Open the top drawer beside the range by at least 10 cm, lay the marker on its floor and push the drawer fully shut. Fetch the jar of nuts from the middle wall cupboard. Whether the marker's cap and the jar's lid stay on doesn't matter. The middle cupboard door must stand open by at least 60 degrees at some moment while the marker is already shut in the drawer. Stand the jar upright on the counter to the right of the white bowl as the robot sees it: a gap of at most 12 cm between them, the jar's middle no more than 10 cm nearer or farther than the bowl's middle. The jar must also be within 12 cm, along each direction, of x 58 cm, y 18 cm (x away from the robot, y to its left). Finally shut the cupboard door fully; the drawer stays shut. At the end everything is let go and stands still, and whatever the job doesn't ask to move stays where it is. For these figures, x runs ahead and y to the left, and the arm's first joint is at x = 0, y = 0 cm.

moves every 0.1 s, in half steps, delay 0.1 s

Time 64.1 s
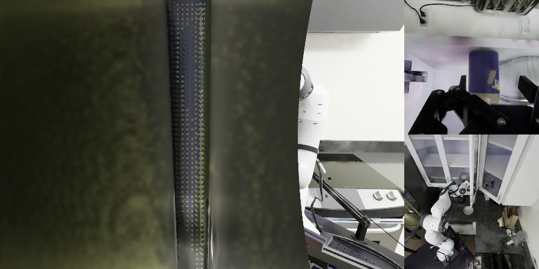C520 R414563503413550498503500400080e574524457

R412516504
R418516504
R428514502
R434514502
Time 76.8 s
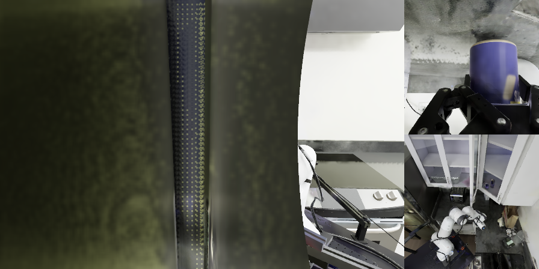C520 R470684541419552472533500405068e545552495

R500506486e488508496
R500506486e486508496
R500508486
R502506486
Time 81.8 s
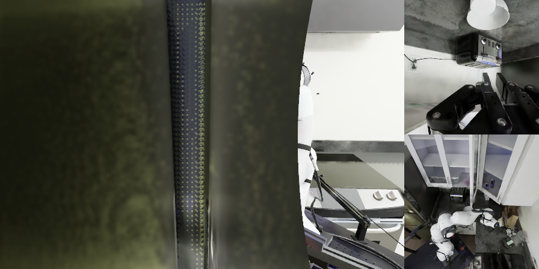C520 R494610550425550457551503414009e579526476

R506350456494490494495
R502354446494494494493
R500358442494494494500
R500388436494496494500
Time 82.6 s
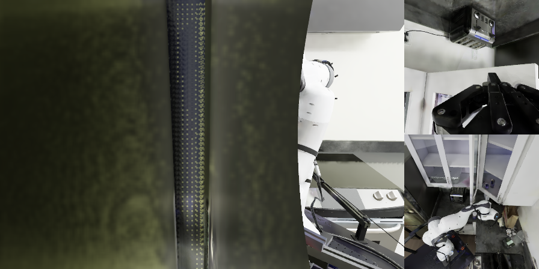C520 R492574538426549454554503416001e594522463

R496516446494500492498
R494516444496502494498
R494512442498502494498
R488510424498502494498
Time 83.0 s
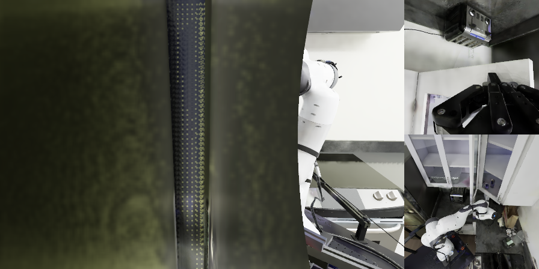C520 R491575532426549454554502416001e598522459

R482508406498504494498
R482508408496502494498
R478508402496502494498
R474508400496504496498
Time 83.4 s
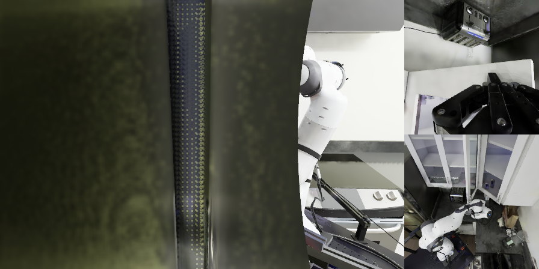C520 R487575522426550454554501416001e602522455

R472510402498506496498
R464508400496506496498
R458506400494506498498
R454504404494506500498
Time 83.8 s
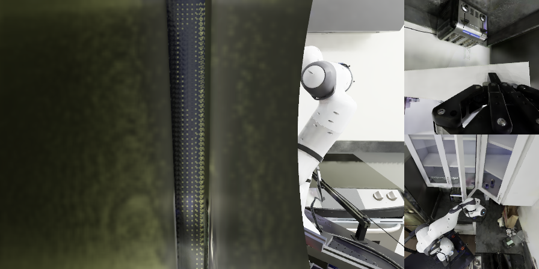C520 R481576508426551456552502415001e608523449

R448506406494506500498
R444506410494506498498
R444506414494506498498
R438504420494506498498
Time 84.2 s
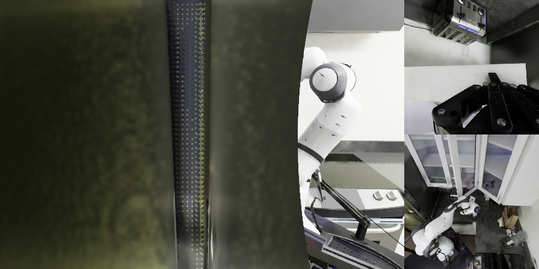C520 R473576498425551457551502414001e609523446

R434504422494506498498
R434504428494504498498
R428506432494504498498
R420508438494504498498
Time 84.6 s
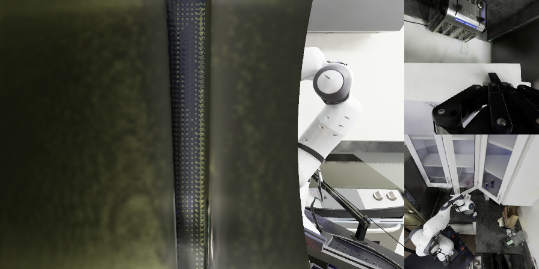C520 R464575488424551459549503413001e608523445

R416510444492506498498
R406510450492506496498
R398508454494504496498
R396506458494504496498
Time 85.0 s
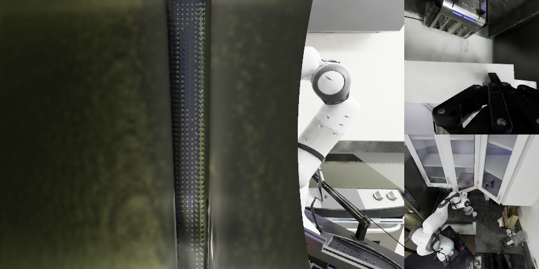C520 R454576480423551461547503412001e604522446

R388506464494504498498
R384506467492504498498
R384506471492504498498
R380506475492504498498
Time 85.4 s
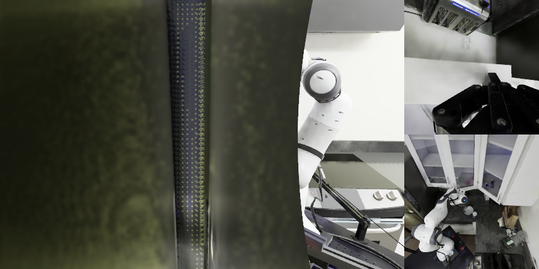C520 R440576474422551462545503411001e595521449

R378506479494504498498
R394506484494504498498
R404506488492504498498
R412506492492504498498
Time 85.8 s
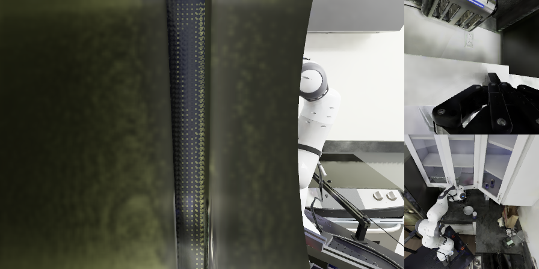C520 R427576472422551463544503410001e585521452

R424506494492502498498
R434508496494502498498
R444508496494502498498
R452510498494502496498
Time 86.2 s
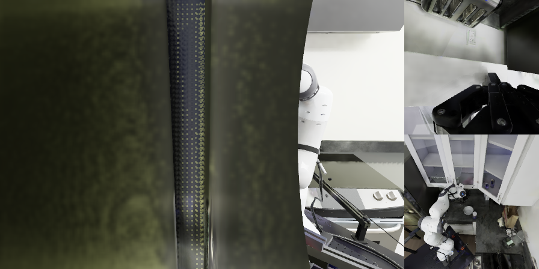C520 R421575471422550463543502410001e580522454

R456510496494502496498
R460510498
R460512496
R462514496
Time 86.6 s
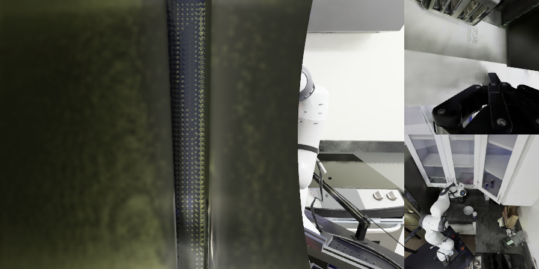C520 R418575472421550463543501410001e577523455

R462514496
R462514496
R462516498
R462516498
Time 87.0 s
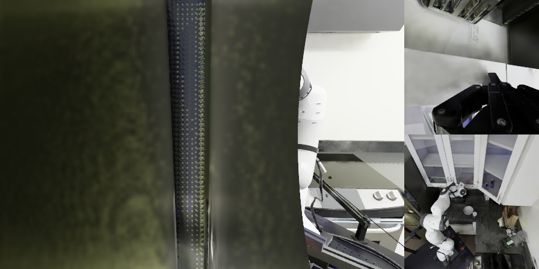C520 R415574471421549463543501410001e575523455

R466516498
R472516498
R498512502
R522508504
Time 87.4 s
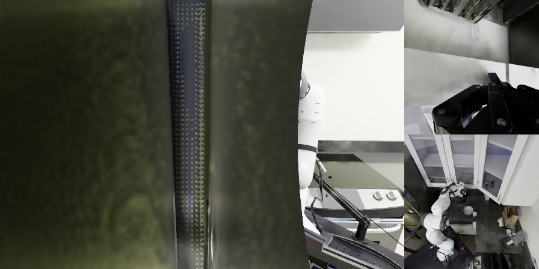C520 R415574472421549463543501410001e575523456

R550500510498502496514
R580494514498504496500
R580496508498502496500
R586492506498508494518
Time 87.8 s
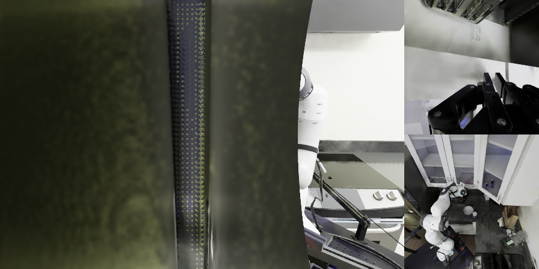C520 R421572475420549466540502408017e580522454

R584492502496510494516
R580492502496514494513
R562500502496512494500
R554504502498510494528
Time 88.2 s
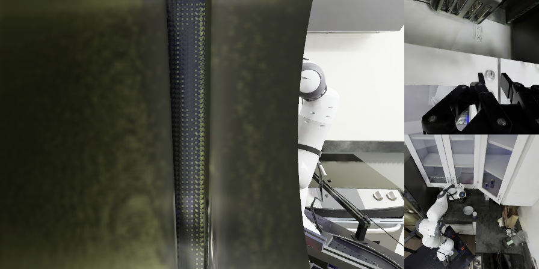C520 R429568476418548470535502406031e588521451

R546508502498510492528
R542510504498510492525
R538508502498510492516
R534508502498508494506
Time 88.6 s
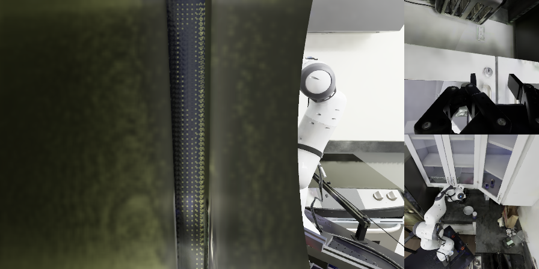C520 R434566477417548473531501405060e594521449

R530510500498506494500
R528510500498506494500
R526510500498508492500
R522512500498506492500
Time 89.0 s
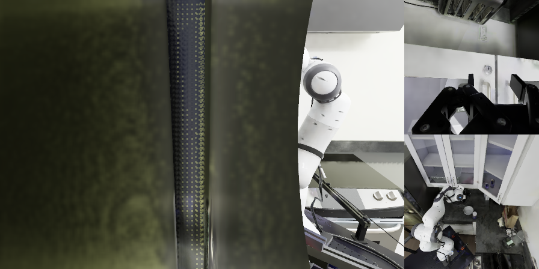C520 R437565477416548476528501404059e597521447

R518514498498504494500
R514516496498502494500
R510518498498502494500
R508518498498502494500
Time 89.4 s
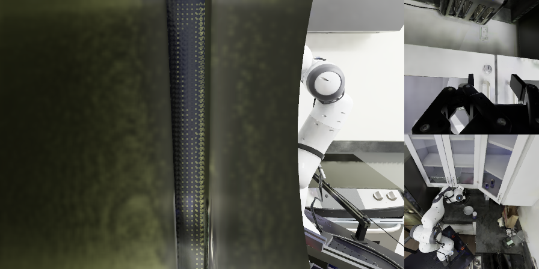C520 R438564477416548477527501404059e599522446

R506518498498502494500
R506516496
R504510498
R502504498
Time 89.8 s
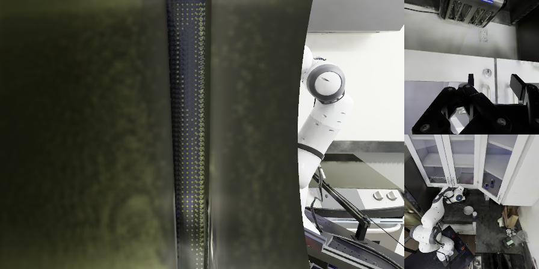C520 R439566477416550477526499403059e599522446

hold
hold
hold
hold
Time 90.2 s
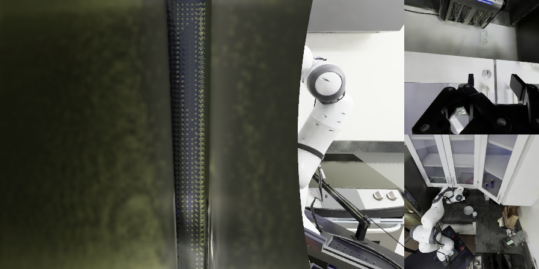C520 R439566477417550477526499403059e599522446

hold
hold
hold
hold
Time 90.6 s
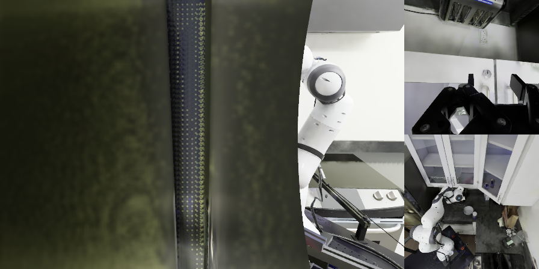C520 R439566477417550477526499403059e599522446

hold
hold
hold
hold
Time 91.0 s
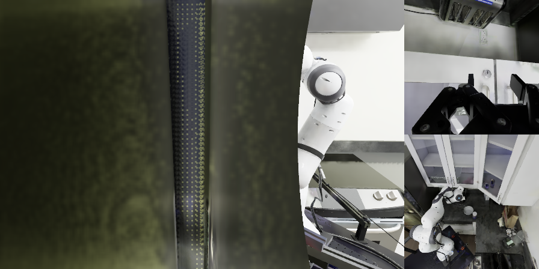C520 R439566477417550477526499403059e599522446

hold
hold
hold
hold
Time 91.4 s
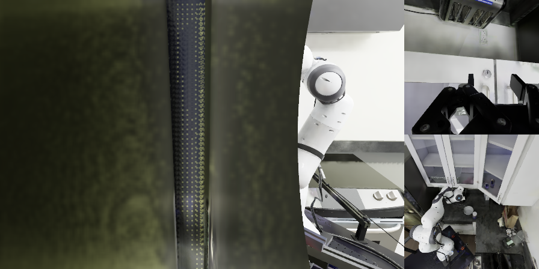C520 R439566477417550477526499403059e599522446

done
